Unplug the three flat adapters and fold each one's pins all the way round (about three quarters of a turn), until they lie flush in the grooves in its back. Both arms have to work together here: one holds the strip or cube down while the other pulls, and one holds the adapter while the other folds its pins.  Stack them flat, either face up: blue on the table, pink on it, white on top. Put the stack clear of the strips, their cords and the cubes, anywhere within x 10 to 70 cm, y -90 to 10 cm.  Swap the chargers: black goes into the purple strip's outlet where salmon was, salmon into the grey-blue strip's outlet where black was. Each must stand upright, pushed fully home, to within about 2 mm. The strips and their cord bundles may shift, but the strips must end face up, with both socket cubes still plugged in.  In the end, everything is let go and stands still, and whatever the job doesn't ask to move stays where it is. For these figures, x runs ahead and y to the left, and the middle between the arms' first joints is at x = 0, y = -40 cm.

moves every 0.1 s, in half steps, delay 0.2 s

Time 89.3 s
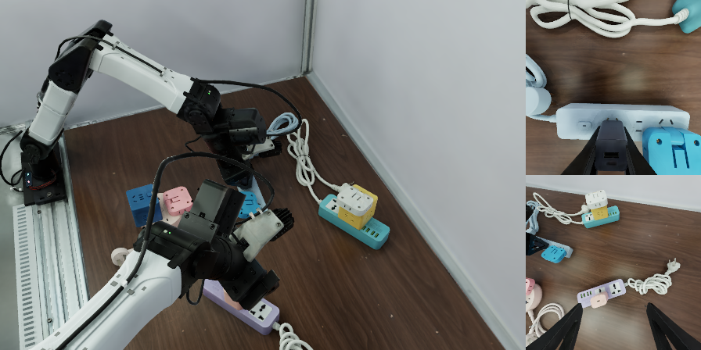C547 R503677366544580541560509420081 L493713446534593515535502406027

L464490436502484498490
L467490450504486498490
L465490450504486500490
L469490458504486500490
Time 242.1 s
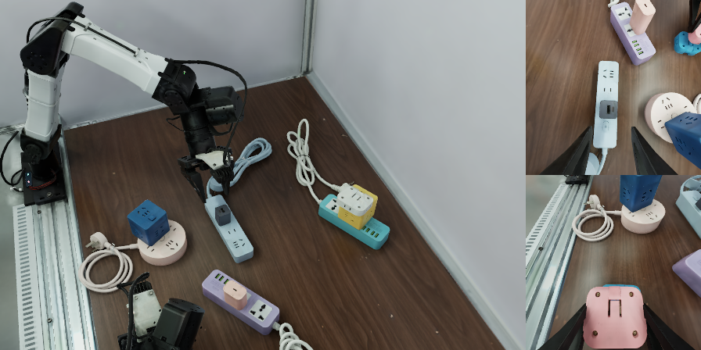C547 R450713356468568565592506539065 L480701425526581447414495450051

R509496509502506496490
R506506506502506496490
R506512506
R506512504
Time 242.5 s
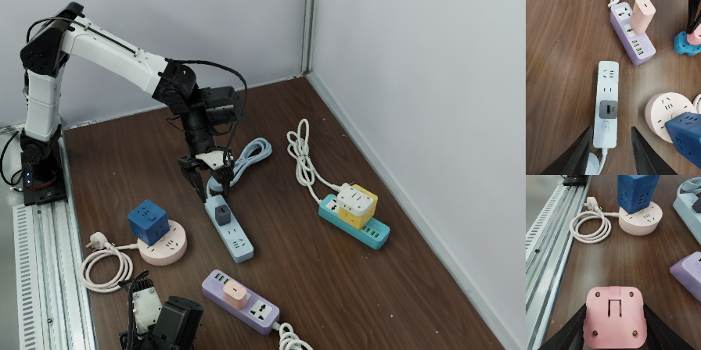C547 R450712357469568567592505538065 L480701425526581447414495450051

R504520498
R502524494
R500524492
R499530490
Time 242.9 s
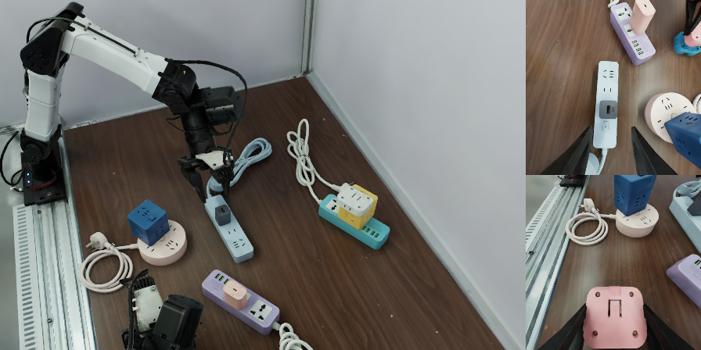C547 R451713359471567568593503537065 L480701425526581447414495450051

R497534486
R495534484494502500490
R495530480494502500490
R495522482
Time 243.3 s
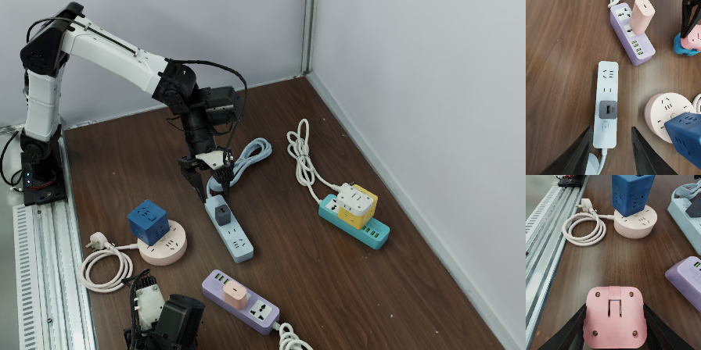C547 R452714360471566569593502537065 L480701425526581447414495450051

R495520482
R495522482494502500490
R495522480494502502490
R495520482494502502490
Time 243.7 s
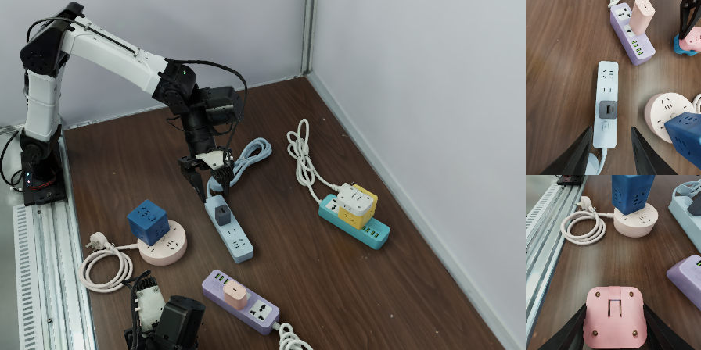C547 R452715360471566569593502537065 L480701425526581447414495450051

R497512490
R498508494
R498508494
R498508494
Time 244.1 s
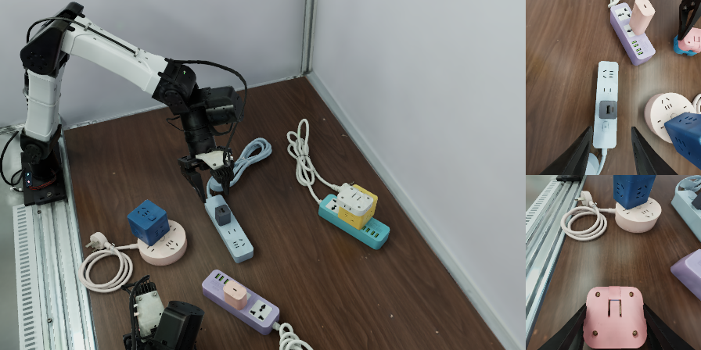C547 R451716359471567569593502537065 L480701425526581447414495450051

R498508494
R498508494
R498506494
R498506494
R498506494
R500506494
R498506494
R498506494
R498506494
R500492506504498500521
R501476516512496497521
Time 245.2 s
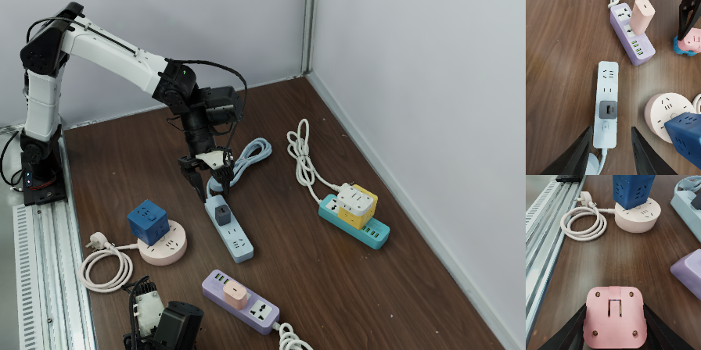C547 R451716359471567569593502537065 L480701424526581447414495450051

R502458528520494497520
R505438542530494494500
R510414531530494494500
R513392517530494494500
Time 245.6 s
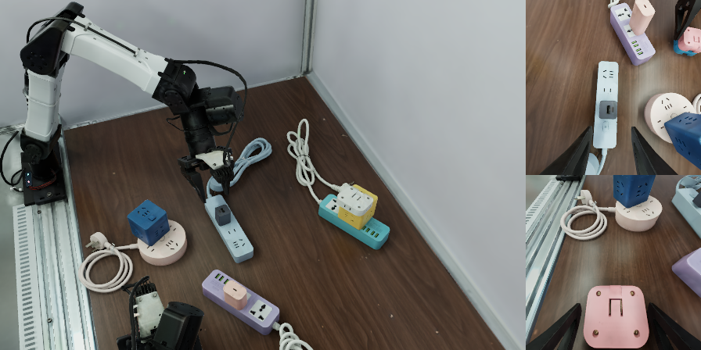C547 R451717358471567568593503536084 L480701424526581447414495450051

R521368521524496503500
R528356528517498511500
R528376534511498513500
R525390541503502524500
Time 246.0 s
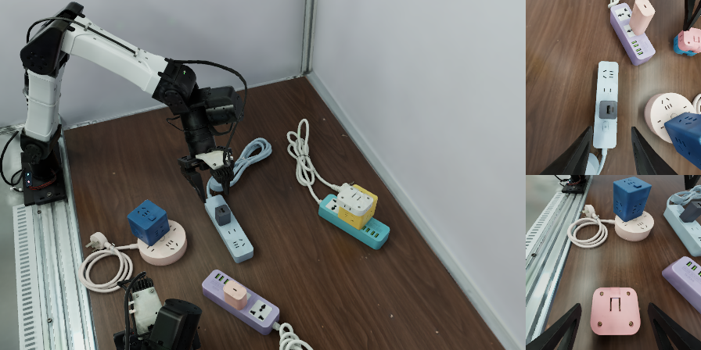C547 R452708359472564572593501536084 L480701424526581447414495450051

R519402543496504534500
R516416539498504530500
R523420551496506534492
R523428549494508540492
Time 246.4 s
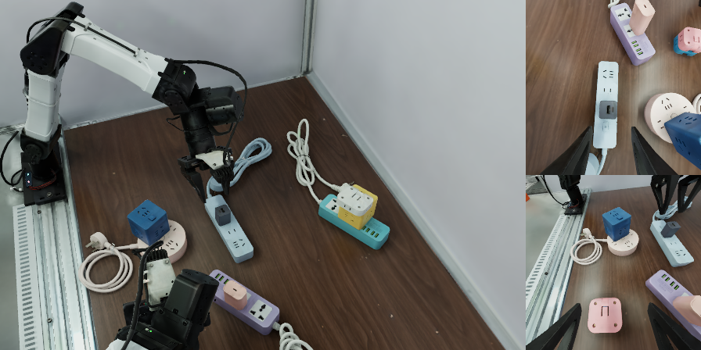C547 R457696364468562571594511532084 L480701424526581447414495450051

R530428560491512547487
R536422568493514549492
R534426566493514549487
R532430564493514551492
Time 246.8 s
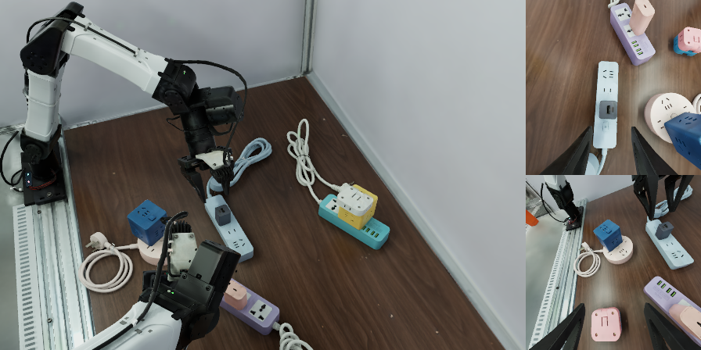C547 R462690372462563568592530524072 L480701424526581447414495450051

R532440562491514551481
R532446562491514551486
R534452564491514551481
R534454564493514551490
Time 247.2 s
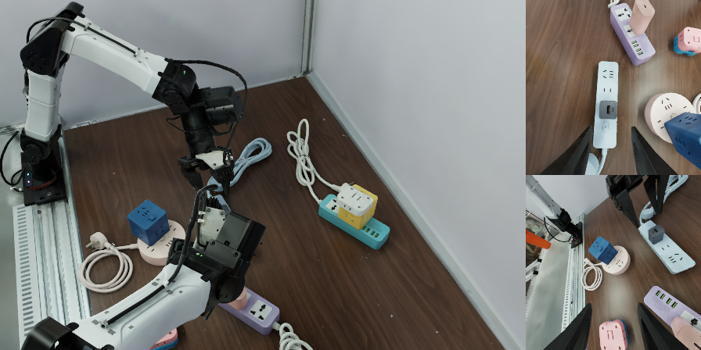C547 R468687382455560566585551511054 L480701424526581447414495450051

R536460564493514551486
R536464562493516551492
R536470562493516551487
R538476562493516551492
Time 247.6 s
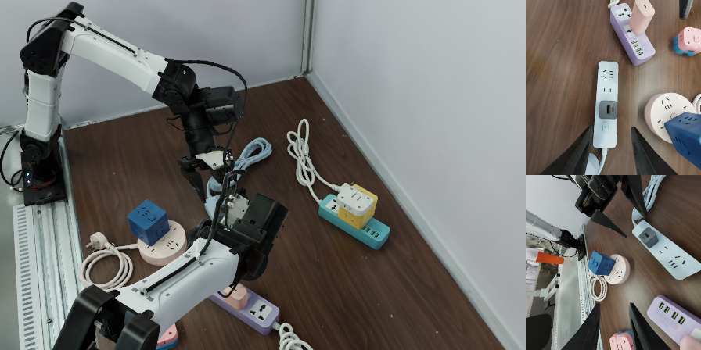C547 R473688392448557564572570497035 L480701424526581447414495450051

R540482564495516550483
R540486566495516550488
R540498564497516550485 L498484506
R540504562497514548493 L495470514
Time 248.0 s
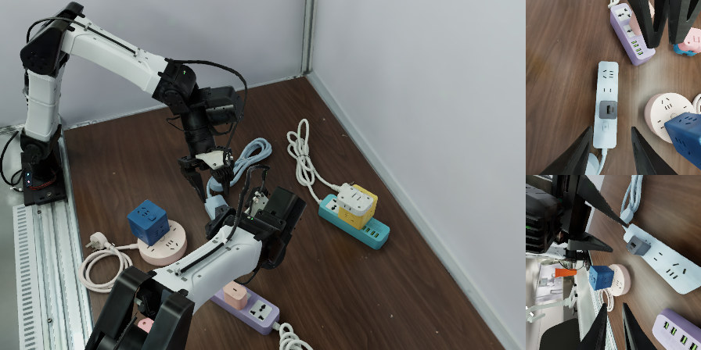C547 R479694401442551564553583481017 L480701424526581447414495450051

R533492550504510536500 L493466514
R531488546510508527496 L489476511
R527478540515506519500 L489492509
R527472542519504513500 L489506509
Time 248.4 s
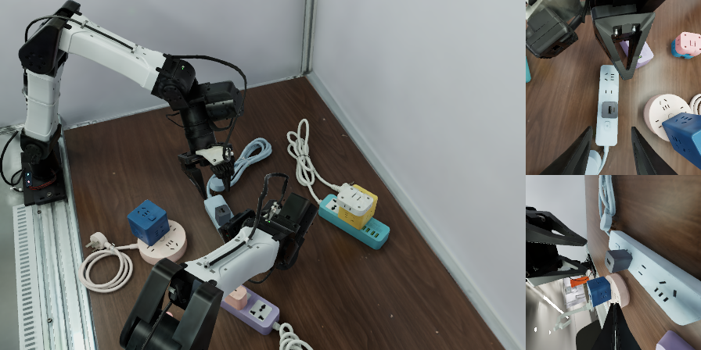C547 R483705408438546563532589466001 L480697424527580447414496450051

R527474540521502511500 L491510509
R520472535522500505500 L492516506
R516470529524498503500 L494522504
R514464527524496499500 L494524502
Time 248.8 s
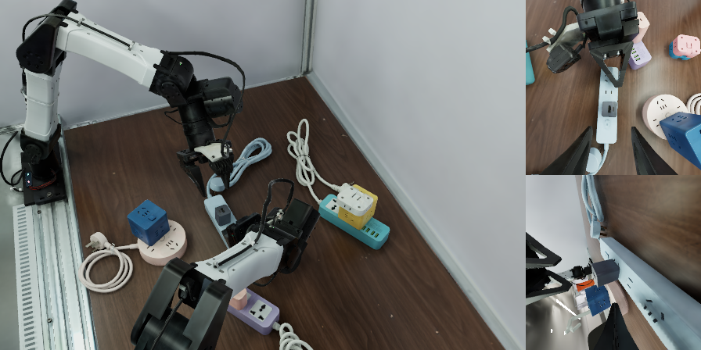C547 R484710411437543564522590462000 L480696424528580447414496450051

R513464523524496499500 L496528500
R511472521522496499500 L496532498
R511472521524496499500 L496536496
R509470519524496497500 L494540496500500506500
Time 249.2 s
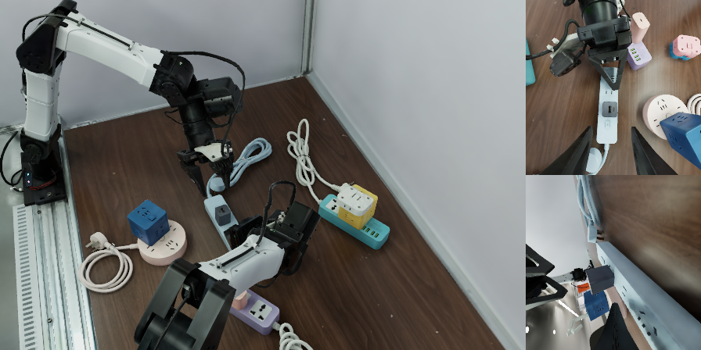C547 R485712412437542565521590462000 L481696424528580447414497450051

R509468517522494497500 L492542500500500508500
R507468514520494499500 L488542501503500510500
R505470512518494499500 L486542501503500510500
R505466512518494499500 L486542501503500510500
